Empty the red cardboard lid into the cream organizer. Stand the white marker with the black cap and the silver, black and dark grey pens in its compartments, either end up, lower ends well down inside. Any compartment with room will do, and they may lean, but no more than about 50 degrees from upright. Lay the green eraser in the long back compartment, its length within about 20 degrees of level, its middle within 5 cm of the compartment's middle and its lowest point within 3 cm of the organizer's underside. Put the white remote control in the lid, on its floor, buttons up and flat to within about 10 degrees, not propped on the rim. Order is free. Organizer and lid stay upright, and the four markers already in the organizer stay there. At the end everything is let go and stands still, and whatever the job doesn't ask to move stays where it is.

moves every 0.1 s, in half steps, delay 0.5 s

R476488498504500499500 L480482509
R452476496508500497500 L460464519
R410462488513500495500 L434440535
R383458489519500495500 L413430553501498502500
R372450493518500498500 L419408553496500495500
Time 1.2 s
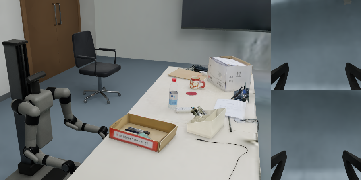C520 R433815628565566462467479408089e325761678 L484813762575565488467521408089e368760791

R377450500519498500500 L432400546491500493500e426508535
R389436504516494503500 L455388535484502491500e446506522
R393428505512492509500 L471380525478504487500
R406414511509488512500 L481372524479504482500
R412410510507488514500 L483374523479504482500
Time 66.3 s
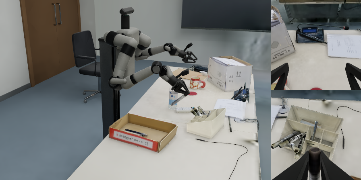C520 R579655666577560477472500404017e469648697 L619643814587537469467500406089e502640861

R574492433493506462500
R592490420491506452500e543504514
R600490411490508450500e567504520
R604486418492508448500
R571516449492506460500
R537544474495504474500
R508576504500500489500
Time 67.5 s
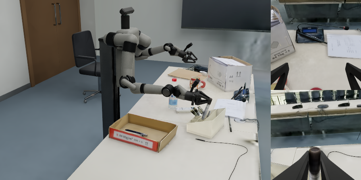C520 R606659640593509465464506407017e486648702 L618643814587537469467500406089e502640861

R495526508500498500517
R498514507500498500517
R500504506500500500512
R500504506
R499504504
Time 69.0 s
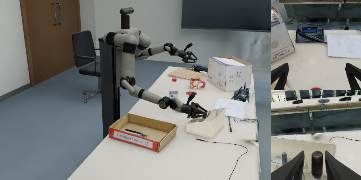C520 R603678644593509465465507407033e485651706 L618643814587537469467500406089e502640861

R393472539506500530500
R375490547507500542500
R374510556511498549500
R369516545513498548500
R368518528513500548500
R370526500515504548500
R376528479516504543500e463486503
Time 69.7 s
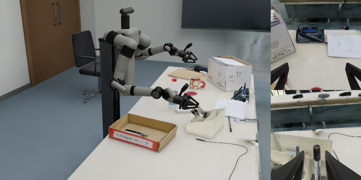C520 R588668651592522466464505407033e468654707 L618643814587537469467500406089e502640861

R379530459516506539500
R384532457519506534500
R387534451519506534500
R383536446517506536500
R398544454521506541500e478444438
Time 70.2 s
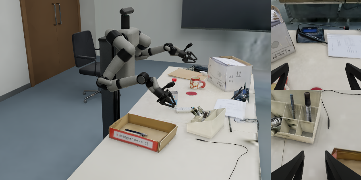C520 R554672655572562469460501408033e448651707 L618643814587537469467500406089e502640861

R409556459523506547500e496438425
R452568473523502547500
R495574485522498543500
R519552487511498524500
R516526475
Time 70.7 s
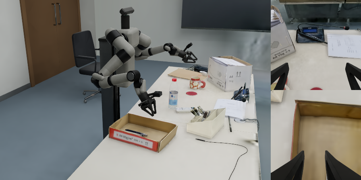C520 R524681642546586477454501411033e441644701 L618643814587537469467500406089e502640861

R511510483
R503504497e501490491
R501496497e499490492
R501496497
hold
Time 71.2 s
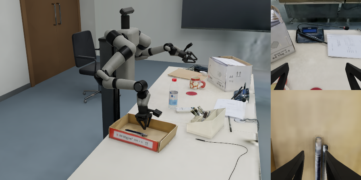C520 R516700638515598492452500412033e448636687 L618643814587537469467500406089e502640861

hold
hold
hold
hold
R502522499502500499495
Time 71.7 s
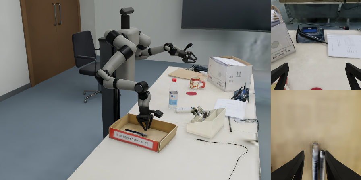C520 R516700637515598491452499412033e449635686 L618643814587537469467500406089e502640861

R503546497502500499495
R503546497500500500490
R509532490498500501492
R504510494
R492496503
R479500514e472494506
R476502517e472492506
R485498505
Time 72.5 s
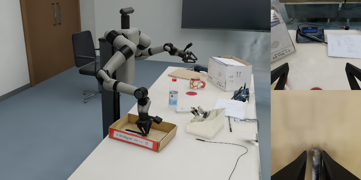C520 R515711637514599492452500412021e450635685 L618643814587537469467500406089e502640861

R492502503
R500500500500500500495
R500498500500500500495
R500498500500500500491
R500498500500500500492
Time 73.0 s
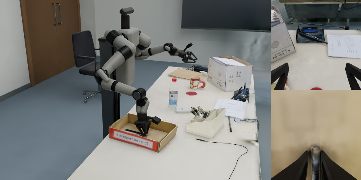C520 R513711639515599492452501412021e448634686 L618643814587537469467500406089e502640861

R500498500500500500493
R500498500500500500495
R500498500500500500495
R500498500500500500505
hold
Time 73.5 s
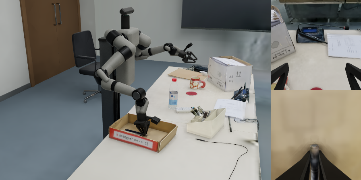C520 R513711639515599492452500412013e447634686 L618643814587537469467500406089e502640861

hold
hold
R502476506
R506452511
R511412507
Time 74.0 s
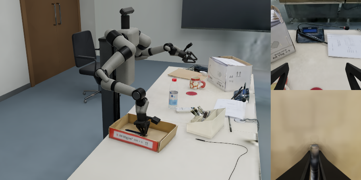C520 R513711639515599492452500412012e447634686 L618643814587537469467500406089e502640861

R512388504497500497500
R543390512493496486500
R570408528490494478500
R597428544490490472500
R607436538488490468500
R614438540487490464500
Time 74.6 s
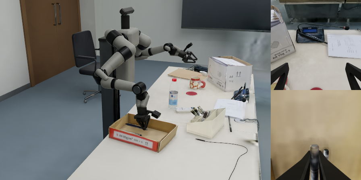C520 R513699640515599492452500412012e446635687 L618643814587537469467500406089e502640861

R615438541485492465500e546534526
R612436538483492466500e547530524
R614434538485492465500
R614432538485492465500
R614432538485492465500
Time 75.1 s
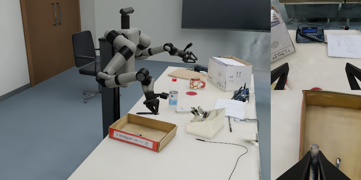C520 R532679648535592486458502409012e451641691 L618643814587537469467500406089e502640861

R601434534486492467500
R591440527487492471500e545510513
R566454519490496478500e541514519
R552462521496496482500
R526474508497498491500
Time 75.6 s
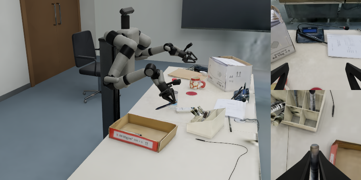C520 R563665661564574480468502405012e462647696 L618643814587537469467500406089e502640861

R509484497
R503490497
R503492497
R502492495
R502492495
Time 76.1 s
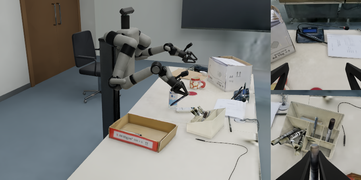C520 R578657667576561479473501404012e469649697 L618643814587537469467500406089e502640861

R503492497
R503494497
R501496497
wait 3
R522500490501500491500
R546502481505498483500
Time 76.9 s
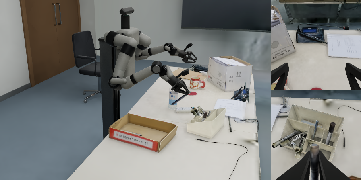C520 R579656666577561479473501404012e470648697 L618643814587537469467500406089e502640861

R579510471509496471500
R605506460509496461500e550500508
R612508455510496458500e567498514
R615506460514494457500
R576528481510494469500
R536550500506498481500
R501568521505498492500
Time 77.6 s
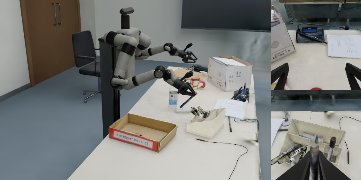C520 R591656660586548480474508404012e473647697 L618643814587537469467500406089e502640861

R480582528
R473574527
R470592528505498509500
R467604531507498512500
R465614532508498516500
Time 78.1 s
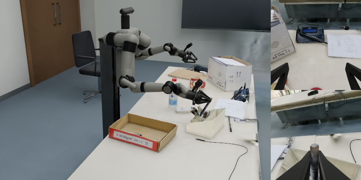C520 R609662653596522485480521404012e485648700 L618643814587537469467500406089e502640861

R481554518505498507517
R502498506499498498517
R504496505499498498511
R501498504
R501500504
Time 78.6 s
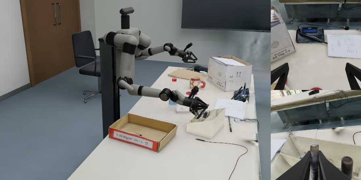C520 R603681658596525485480522405013e482651704 L618643814587537469467500406089e502639861

R499502504
hold
hold
R484480504
R468460505
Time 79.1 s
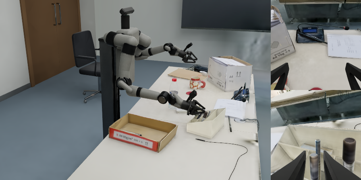C520 R603680658596523486481521404027e480652705 L618643814587537469467500406089e502639861

R429450502498506511500
R394460502494510524500
R373484507489512534500
R365508508488514543500
R363520504492514543500
R365516497495512540500
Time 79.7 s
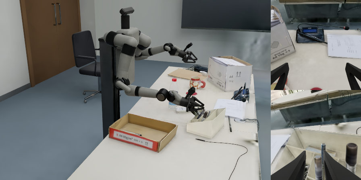C520 R600673660597522486482522404027e475653706 L618643814587537469467500406089e502639861

R369522485501510538500
R371528478505508537500
R375530471510506535500
R379532471515504531500
R382530466515504531500
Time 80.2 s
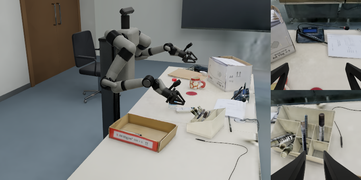C520 R565669659581551472465504407028e452652707 L618643814587537469467500406089e502639861

R379534465516504533500
R376534464514504533500
R377534466513504531500
R392548471518504538500
R406562474523504545500
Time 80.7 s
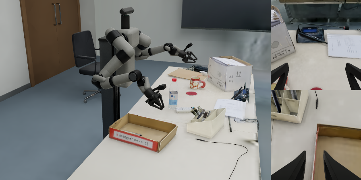C520 R536674651563572472458501409028e440648708 L618643814587537469467500406089e502639861

R455572482523500545500
R491578488519498542500
R514556491509498524500
R514528480498500507500
R508512487e505488485
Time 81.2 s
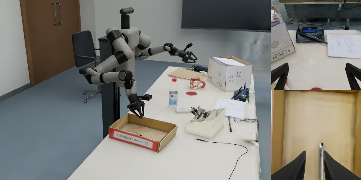C520 R506684641537591481453501412028e431639703 L619643814587537469467500406089e502639861

R501506497e498486490
R497498497
R497500497
R495500498
R495500498
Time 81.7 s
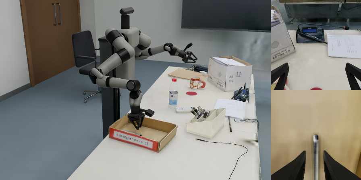C520 R504701640516598493453502412028e439635691 L618643814587537469467500406089e502639861

hold
hold
hold
R497518499498500501495
R496536499498500501495
R497544503501500502492
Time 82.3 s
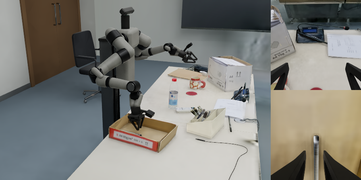C520 R504701640515599493453501412028e439634690 L618643814587537469467500406089e502639861

R502536499500500500495
R507524495
R509514495e509492488
R508506497e505490490
R504502501
R503500501502500499495
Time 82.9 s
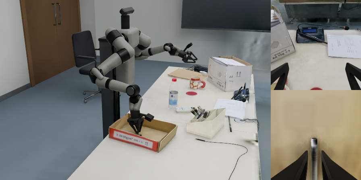C520 R503708639514599492453500412020e439634690 L618643814587537469467500406089e502639861

R503500503502500499495
R503500503502500499492
R503500503502498499493
R503500503502498499495
R503500503502500499495
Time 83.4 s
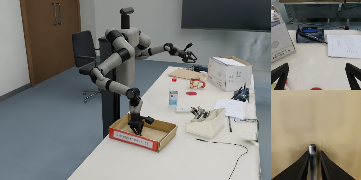C520 R504711638515598491453499412018e440633689 L618643814587537469467500406089e502639861

R501500502500500500495
R501498502500500500495
R500498500500500500505
hold
hold
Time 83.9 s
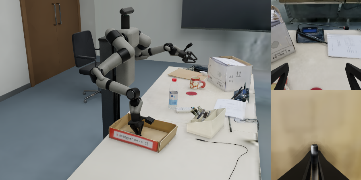C520 R504711638515598491453499412010e440633688 L618643814587537469467500406089e502639861

hold
R500472500
R500446500
R513406502497498497500
R523386511498498494500
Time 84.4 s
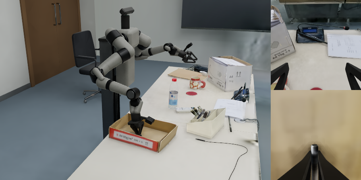C520 R504711638515599492453500412010e440633688 L618643814587537469467500406089e502639861

R555394523495496485500
R584412531492494477500
R607430542490492472500e534530511
R616438539487492469500e540532511
R619444542487492469500
R620440537486492467500
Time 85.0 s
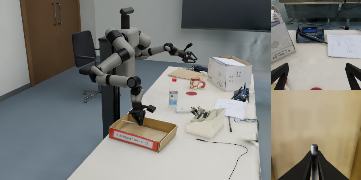C520 R509689640520597489454500411010e440634689 L619643814587537469467500406089e502639861

R623436534485492465500
R620436533486494467500
R619438536486494467500
R619434536485494465500
R608438533485494469500e559518515
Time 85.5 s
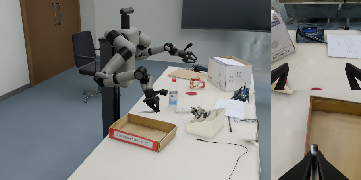C520 R534676651542589485461502408010e448640692 L619643814587537469467500406089e502639861

R600442530486494473500e562518518
R580454526492494477500
R555464516496496482500
R523484500497500492500
R508494497e513506512
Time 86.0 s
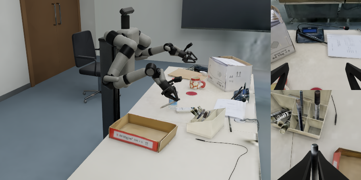C520 R567662661568570478469500405010e461645694 L619643814587537469467500406089e502639861

R503496497e509508512
hold
R500494500
R500496500
R500496500
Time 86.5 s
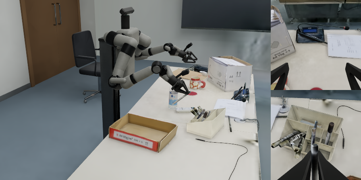C520 R579655666576561478472500404010e469647695 L618643814587537469467500406089e502639861

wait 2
R522500479498504488500
R544502457498506475500
R572514429497510461500
R592518412495512451500e546512528
R579536425496512455500e554518538
R560550449498510460500
R521568488501504478500
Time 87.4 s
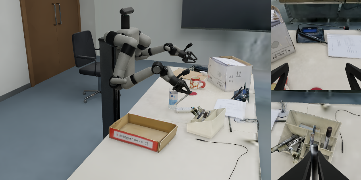C520 R582654663580555476470501404010e470648697 L618643814587537469467500406089e502639861

R487580511
R476572521
R473578518
R479566518
R485550516
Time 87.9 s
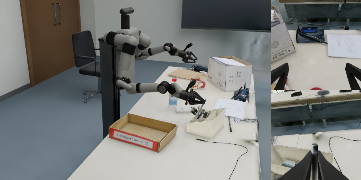C520 R599663645591522466463509408010e478651703 L618643814587537469467500406089e502639861

R491528510500498500517
R494516506500498500517
R498508505500500500512
R497508503
R497510503
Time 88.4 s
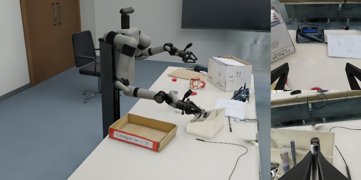C520 R595678648592521466463510408010e476654707 L618643814587537469467500406089e502639861

R497508503
R497508503
R499504503
hold
hold
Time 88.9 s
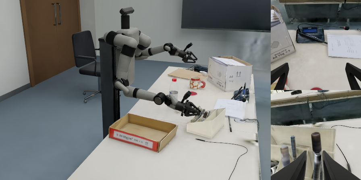C520 R594679649592520466463510407025e476654708 L618643814587537469467500406089e502639861

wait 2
R483478506
R466456512
R461442546502492518500
R461442574502486535500
R480446605502478546500
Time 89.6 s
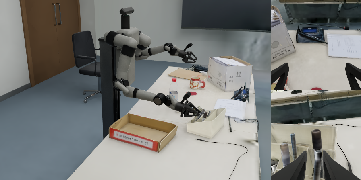C520 R594681649592521466464510407025e474654708 L618643814587537469467500406089e502639861

R491462612502474552500
R502466618503472554500
R505454615501474551500e591484488
R516466620502476546512e612494521
R527484626502480542512
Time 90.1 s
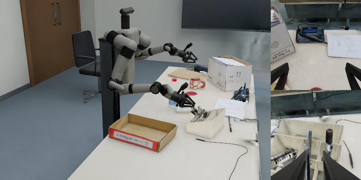C520 R587670662589537473469507405025e467654707 L618643814587537469467500406089e502639861

R535512626502486535523
R538528618502492529518
R535548609503494533524
R535558596501496538516
R532568565500498540511
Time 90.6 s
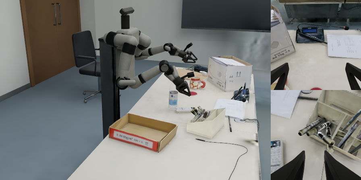C520 R586667694564576493490500401033e482650705 L618643814587537469467500406089e502639861

R529576545502498542500 L497506499
R521560518501500532500 L497512499
R517538507501500521500 L497514499
R515510501501500508500 L500506500
R512492498e513492512
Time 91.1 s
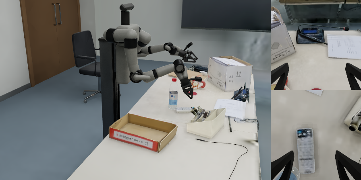C520 R594686724531595500497501400067e504641720 L619641814588537469467500406089e501633861

R509488497e502502512
R503492503
R497498503
R496498499
R497498497
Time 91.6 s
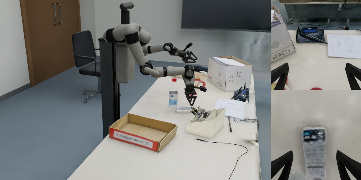C520 R596697726513599499498499400068e517631724 L618642814587537469467500406089e500632861

hold
hold
R501496497
hold
hold
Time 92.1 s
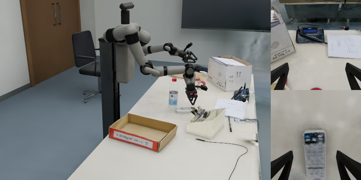C520 R597696727515599500498500400068e517631725 L618643814587537469467500406089e500632861

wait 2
R492518503500496500500
R484538504501494502500
R488556502
R496564499
R504548501
R513528500
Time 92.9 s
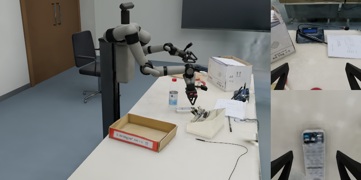C520 R597696726514599500498500400068e517631725 L618643814587537469467500406089e500632861

R517508505e509492514
R510498503e502500512
R506496506501498497492
R499500509502498499492
R498500507500498500484
